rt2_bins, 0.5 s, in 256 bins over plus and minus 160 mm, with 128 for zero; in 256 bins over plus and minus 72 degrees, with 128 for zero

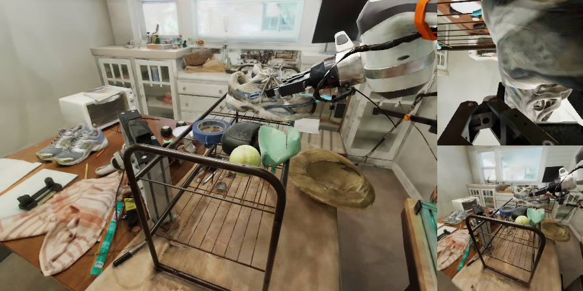R 569 -59 419, 91 5 -40, -5 100 0, 73. Camera 378 535 602, 46 -72 -52, -85 -53 -1

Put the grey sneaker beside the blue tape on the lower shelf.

0 100 109 136 128 129 136 158
